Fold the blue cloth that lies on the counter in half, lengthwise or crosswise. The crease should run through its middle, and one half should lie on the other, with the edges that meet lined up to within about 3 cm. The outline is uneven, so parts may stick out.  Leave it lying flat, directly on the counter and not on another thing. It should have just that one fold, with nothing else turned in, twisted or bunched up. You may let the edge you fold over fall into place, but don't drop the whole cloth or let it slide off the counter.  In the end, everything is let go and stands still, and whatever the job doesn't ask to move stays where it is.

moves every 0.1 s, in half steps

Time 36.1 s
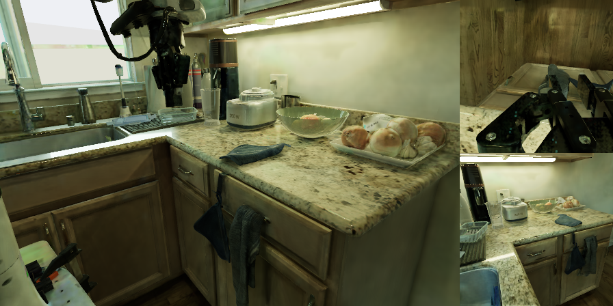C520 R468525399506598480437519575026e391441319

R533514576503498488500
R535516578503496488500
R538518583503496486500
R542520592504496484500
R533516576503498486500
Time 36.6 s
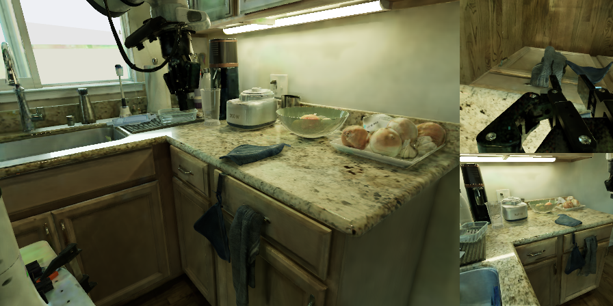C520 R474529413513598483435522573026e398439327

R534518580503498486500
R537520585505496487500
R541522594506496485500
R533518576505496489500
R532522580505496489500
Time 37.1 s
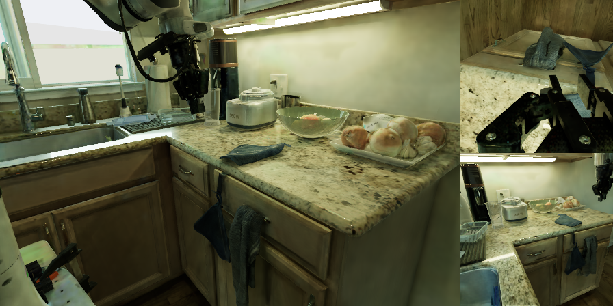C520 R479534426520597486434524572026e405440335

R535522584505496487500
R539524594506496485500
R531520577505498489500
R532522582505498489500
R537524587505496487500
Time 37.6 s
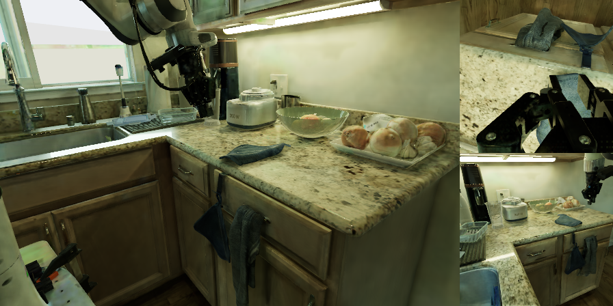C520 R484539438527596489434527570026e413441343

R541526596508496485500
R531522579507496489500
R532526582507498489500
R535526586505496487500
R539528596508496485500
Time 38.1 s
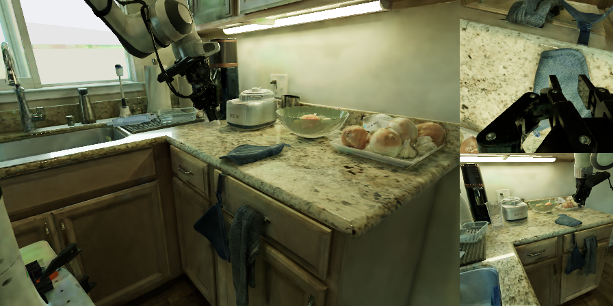C520 R489544451534594492433529569026e420445352

R531522579507496489500
R532526582507498489500
R535526586507496487500
R538528593508496485500
R532524580507496489500
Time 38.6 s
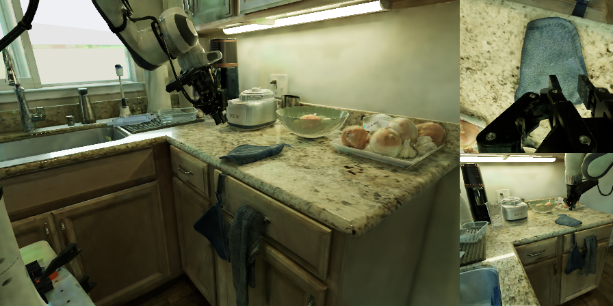C520 R493550464540592496433532567026e427450360

R530524573507498489500
R532518565506498491500
R529514558506498491500
R526510554506498491500
R524508547504500491500
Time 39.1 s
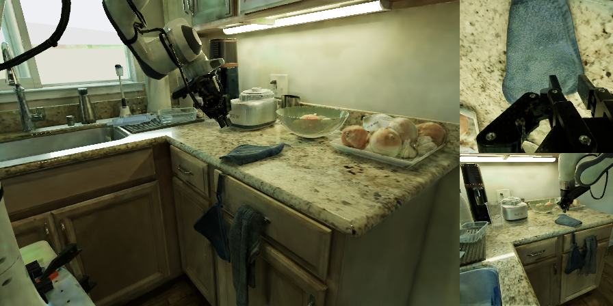C520 R497555472543590499433533566026e431455367

R521506540504500493500
R518504535504500493500
R519502533504500493500
R517502531504500493500
R517502531504500493500
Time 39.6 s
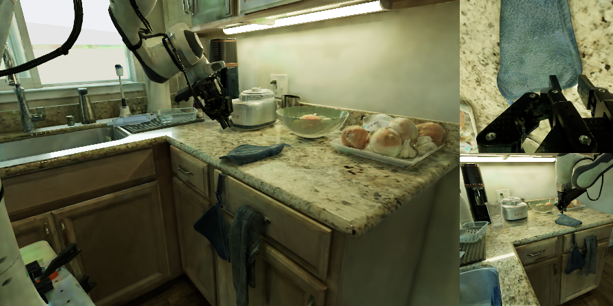C520 R498556477545589500433534566026e433457370

R514500526503500495500
R514498520503500495500
R513494515503500495500
R511492513503500495500
R511492513503500495500
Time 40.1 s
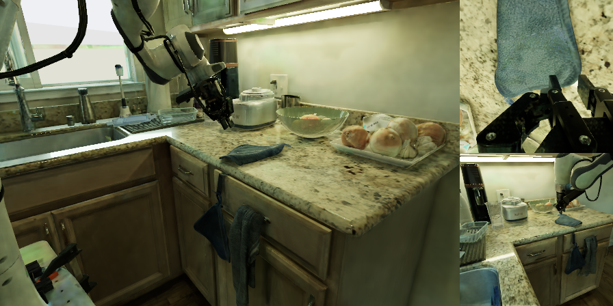C520 R499557478546589500433534566026e433459371

R509492513
R508496510
R504498507
R503500503
hold
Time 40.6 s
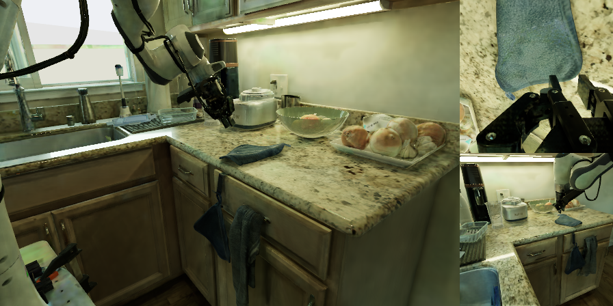C520 R500556480547588501434535566026e433459372

hold
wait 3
R511522515496500493500
R522542530489500485500
R532566540484500480500
R533578545481500477500
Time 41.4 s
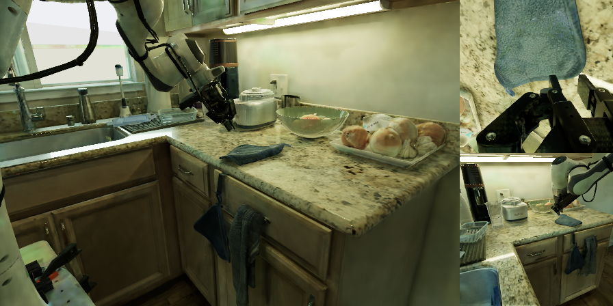C520 R503561483554584499436542564026e434463377

R527562535483502484500
R524554528485502484500
R524542520487504485500
R523534514487504485500
R519530509489504487500
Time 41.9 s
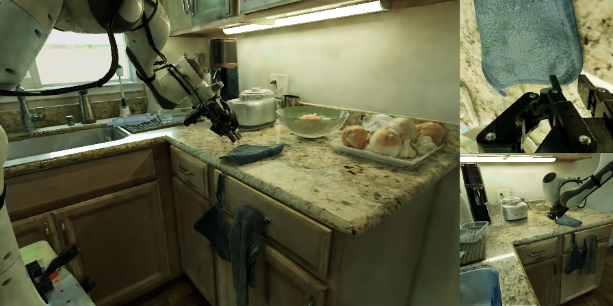C520 R506572488562578493440553560026e435474386

R513524505490504491500
R510518500493504494500
R507514496495504497500
R506512493
R506512491
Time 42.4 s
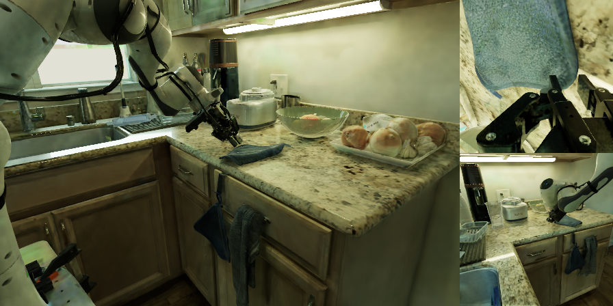C520 R507577489564577492441555559026e435478389

R504512493
R504514493
R502516492
R502516492496502499474
R500516492498502500474
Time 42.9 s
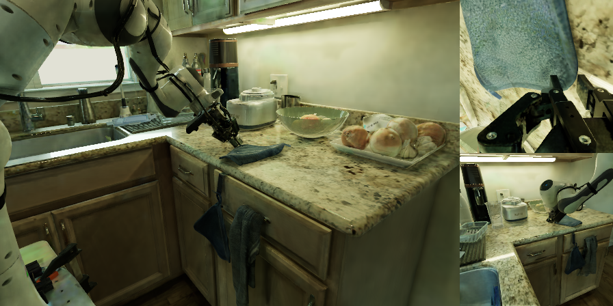C520 R508578489565576492442556559019e435479390

R500516492498504501476
R502510492498502501485
R502510492498502501490
R502508492498502501490
R502508492498502501490
R502508492
R502508492
R502508492
R502508492
R500508492
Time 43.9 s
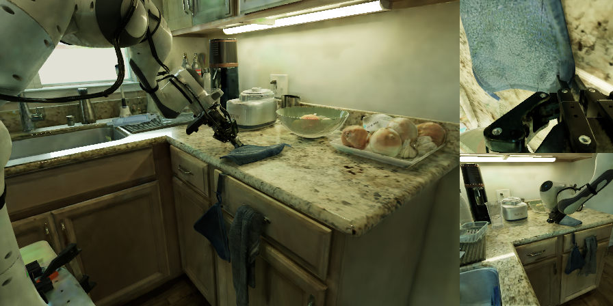C520 R508578489565576491442556559010e435479390

R500508492
R499508494
R499508494
R499508494
R497508493
R497508493
R497508493
R497508493
R497508493
R497508493
R497508493
R497508493
R500480492509502513490
R503454488521502524490
R505438487531500534490
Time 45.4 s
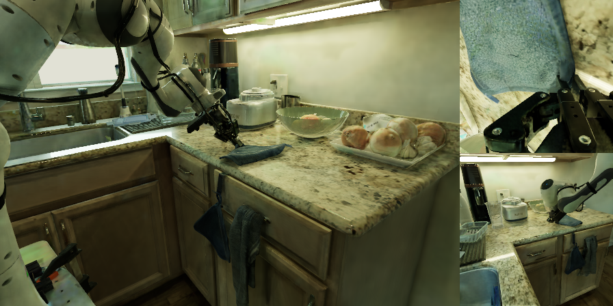C520 R509578489560579492441551563010e437478388

R505424487538496538490
R502416484542492539490
R492412482543492537490
R486412480543490535490
R485412478542490532490
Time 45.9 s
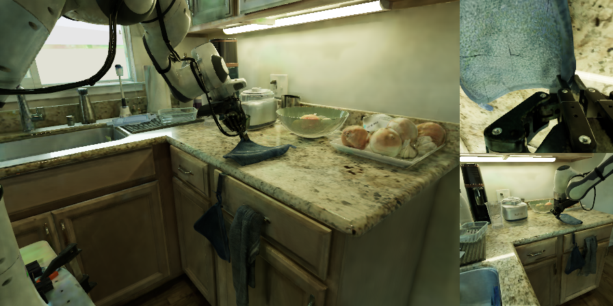C520 R513570487538592513434517573010e445470376

R488416474542490532490
R492420471542490532490
R499426469542492531490
R503432468543492529490
R506440465543492527490
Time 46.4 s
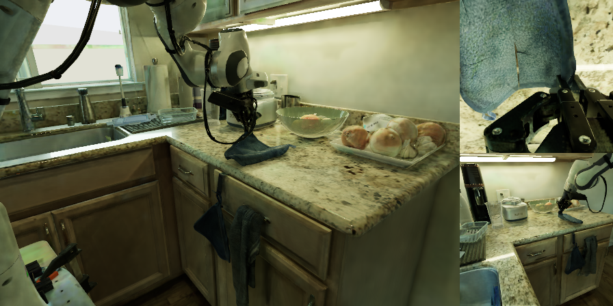C520 R517563482514592536435481573010e452465363

R511444463543492527490
R513452464542494524490
R513460470537494519490
R513468480532494514491
R504474493523494506491
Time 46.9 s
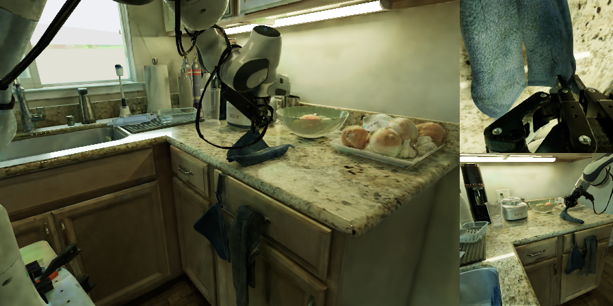C520 R521559475496584555441454567009e461465349

R500476498520496503491
R500478500518496500491
R503478497518496500491
R506478493518496500491
R508478492518496502491
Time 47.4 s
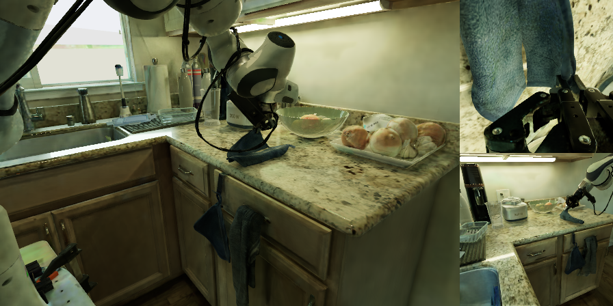C520 R523559473490577562446443562009e466468343

R508480492516496502491
R503480495511496496491
R500478498508496494491
R495476503504496491491
R493474504504496491491
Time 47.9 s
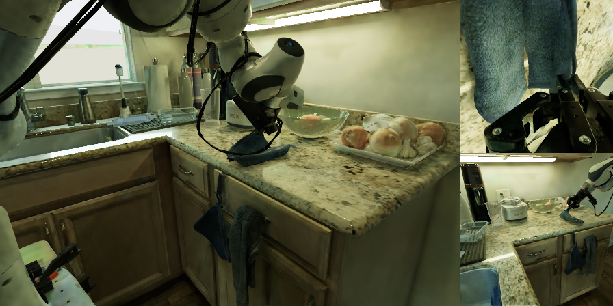C520 R524560472487574566448438559009e469471340

R495474505502496490491
R495474503502496490491
R498478501502498490491
R499484498500500492491
R497490493
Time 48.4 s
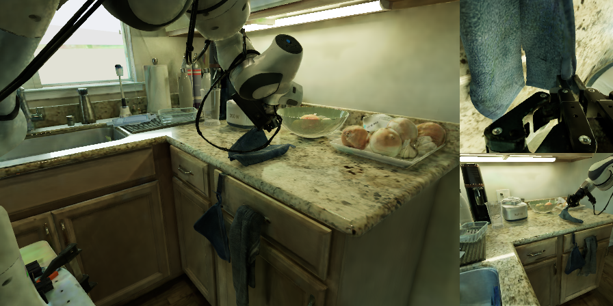C520 R524557473488573568445439557009e468470340

R496496491
R497498493
R499500494
R501502496
R502504499
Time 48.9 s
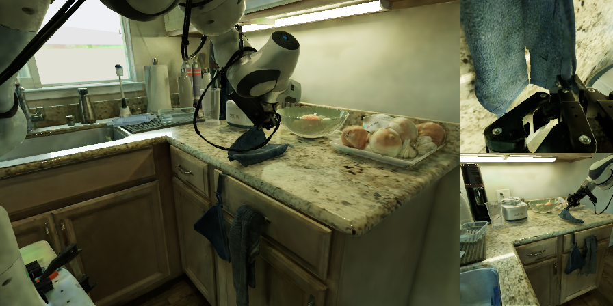C520 R523556472490574567444440557009e467468339

R502504500
R501504502
R501502502
R501502502
R501502504
R501500504
R501500504
R501500504
R512506493511500513491
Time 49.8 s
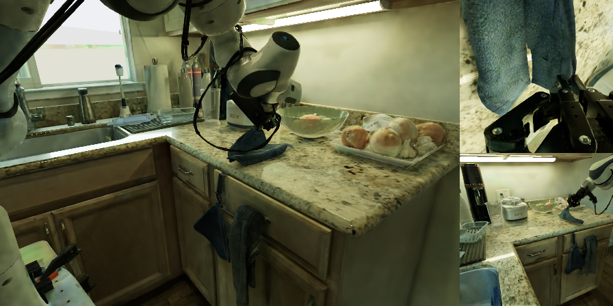C520 R523557472490574567444440558009e467468339

R525510479523500524491
R534518469535498533491
R539522466543496537491
R530514478536494529491
R526510486537494527491
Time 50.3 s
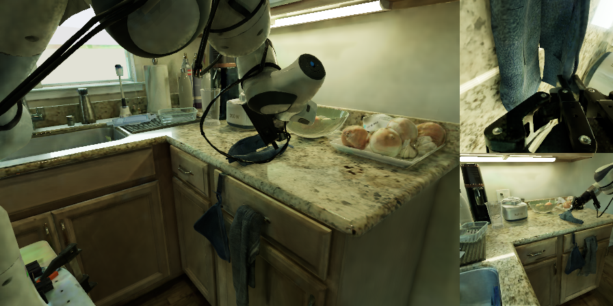C520 R529562465481562576457425550009e474478330

R519502496535494527491
R518496500533494524491
R518490502530494520491
R518488500529494517491
R517486498527496517491
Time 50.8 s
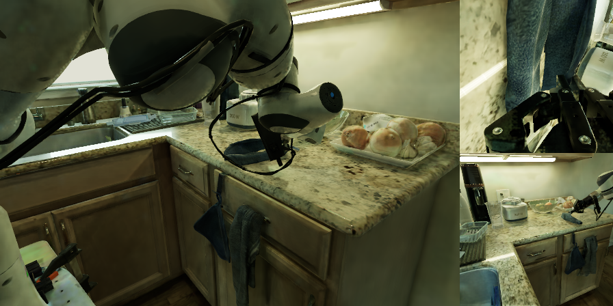C520 R530566463473549583466415540009e480489324

R517486496527496517491
R518488494527496517491
R520488492527496517491
R518486494524496512491
R515482497520498509492
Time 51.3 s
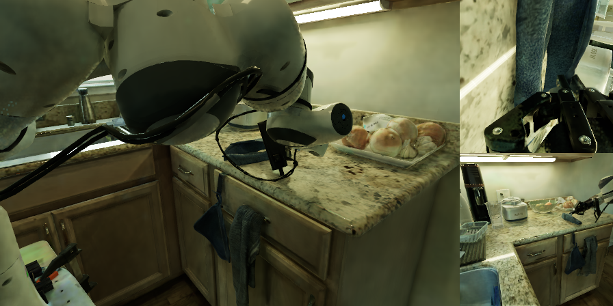C520 R532568462470540587474409532009e483496321

R512478501517498506492
R510476500514498503492
R510474500512496501492
R511476498510496500492
R511480496510498502492
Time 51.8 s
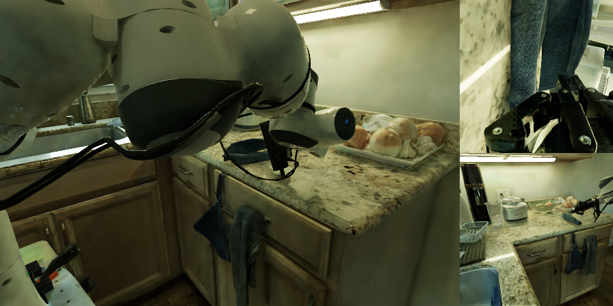C520 R532566463468535588475407528009e484498320

R507490496506498501492
R502496499
hold
R497502503
R498502501
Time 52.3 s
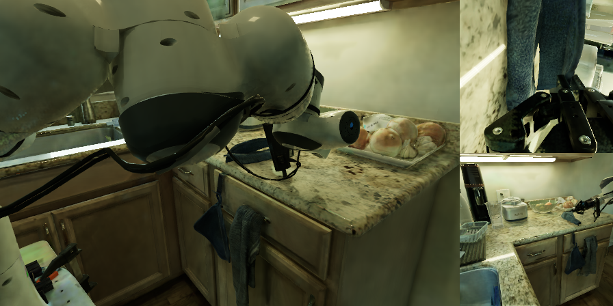C520 R533564462468532589476406525009e484500319

hold
hold
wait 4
R498502500498500500514
R498502500498500500511
R500502500498500500511
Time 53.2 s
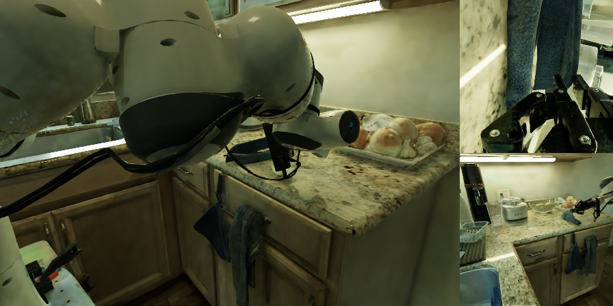C520 R533564462468533589475406525018e484500319

hold
hold
hold
hold
hold
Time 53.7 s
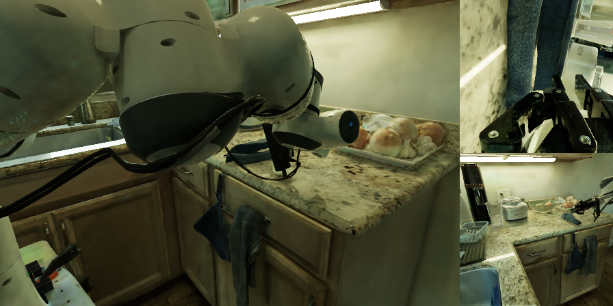C520 R533565462467533589475407525020e484500319

hold
hold
hold
R504490482486502489500
R508476467475502478500
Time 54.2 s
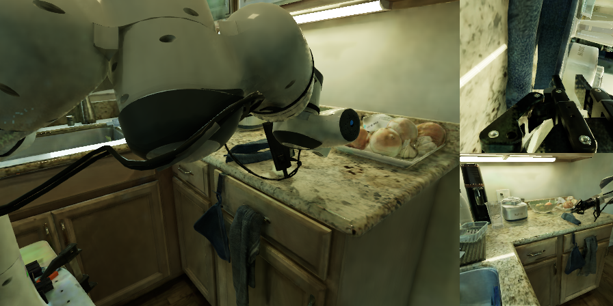C520 R534564462468535588473408527020e483498320

R504460456465502467500
R496448450457502463500
R482446444452502460500
R475450441450504459500
R471456440450504459500
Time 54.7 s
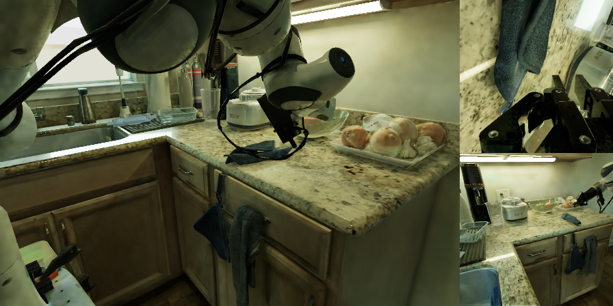C520 R535552457478559578453424544020e474477323

R467460439450506459500
R467460441452506458500
R466460443452506458500
R474480453464506469500
R483498461476506482500
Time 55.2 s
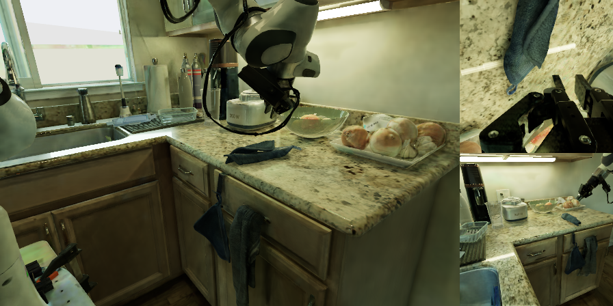C520 R530541451495579561438450560020e456457329

R490514471488506491500
R494524480495504497500
R496526489
R496524493
R495518497
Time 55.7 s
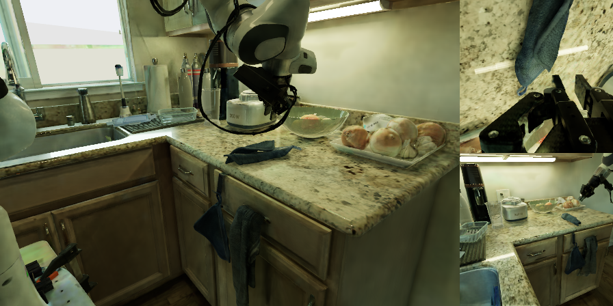C520 R530542448498582557438454564020e452454331

R496510501
R497502503
R499498504
R499496504
R499496504
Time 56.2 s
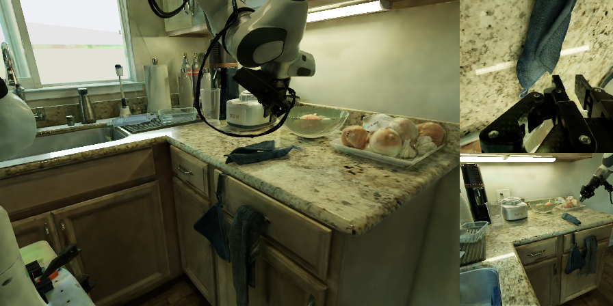C520 R529544448499582557438454564020e452454331

R499496504
hold
hold
hold
hold
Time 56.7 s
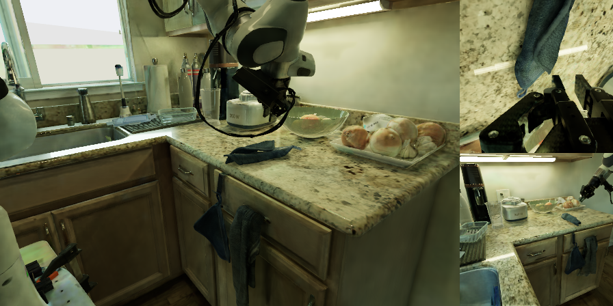C520 R529543448498582558438454564020e452454330

hold
hold
hold
R498516524491506496480
R495536546481512493480
R493534546483510494483
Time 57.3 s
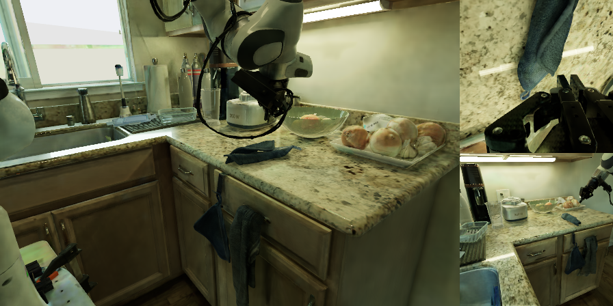C520 R529546451501584554439458567004e453455333

R490542559480514491492
R496546561478516491500
R504534542481514491500
R503542548480516491500
R504550550476518490500
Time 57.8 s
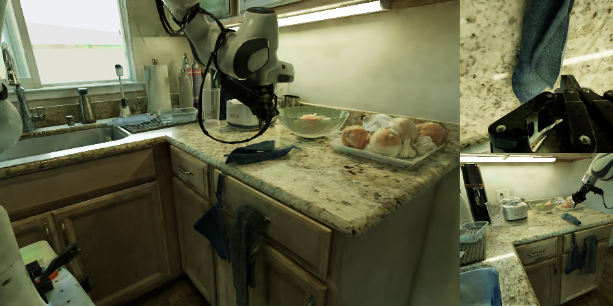C520 R526554460509590542443470577000e453457345

R509540539481514491500
R505552540479514493500
R507556530479514493500
R511554521479514493500
R509546513484510496500
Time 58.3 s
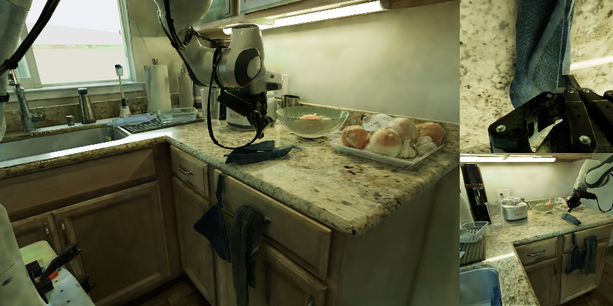C520 R525564467517593531448482583000e453461355

R511534505490508498500
R516526494492504500500
R517522488494504499500
R518520486
R516520485
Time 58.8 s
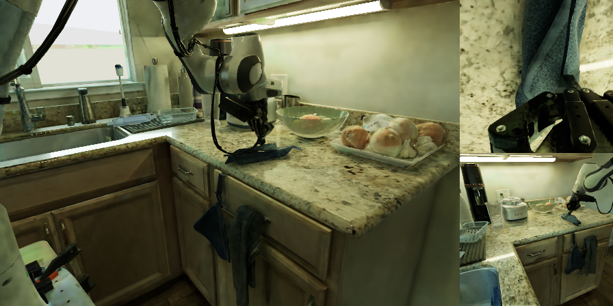C520 R527569465518594528450484585000e454463357

R511516490
R511516490
R511518486
R512520484
R512522482
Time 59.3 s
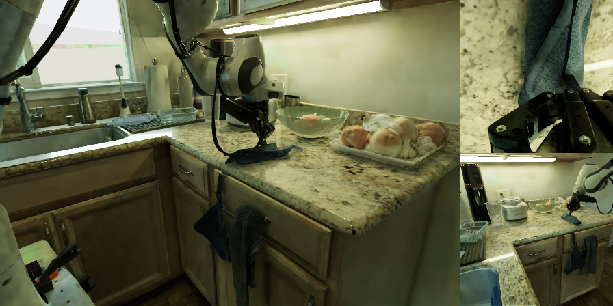C520 R527570465518594528450484585000e455464357

R513526478
R513526478
R511524480
R511524480
R509522480
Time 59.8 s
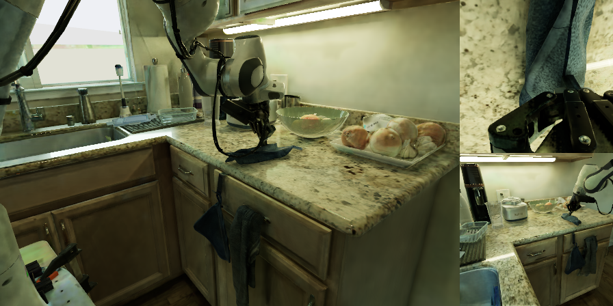C520 R528570465518594529451484585000e455464357

R509522480
R506522483
R503518486
R500518490
R498516491
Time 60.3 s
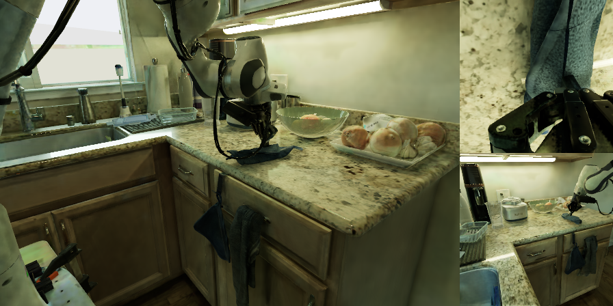C520 R529571463519594528451484586000e455464357

R498516491
R497516493
R496516493
R496516493
R496516493
R496516493
R496514493
R496514493
R496514493
R496514493
R493478488498498501526
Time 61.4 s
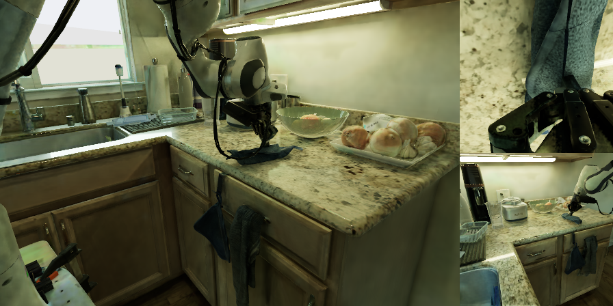C520 R530571463519594528451484586000e455464357

R490440483498498501526
R480408471498498501524
R467382455495496503515
R452368441495496503507
R437366429495496503500
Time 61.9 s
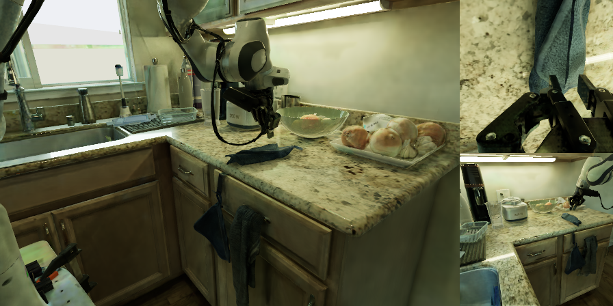C520 R530558460519594529452483586026e450458353

R440400441495496503500
R447436455495496503500
R457468471495496503500
R465486483497496503500
R472490489497496503500
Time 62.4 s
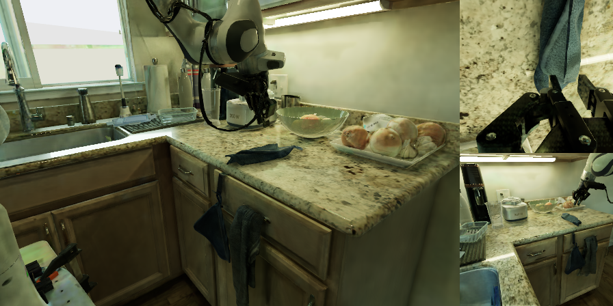C520 R526550454520594527452485586026e442451349

R475484492
R481480495
R485482494
R491488496
R497496497
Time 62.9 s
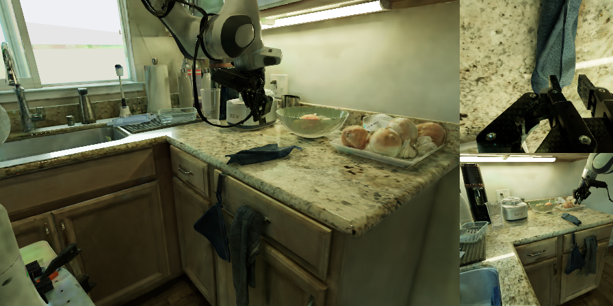C520 R523547453518594527450485586026e440450348

hold
R504504501
R503504503
R503504505
R503502505
R503502505
R503502505
R503502505
R503502505
R503502505
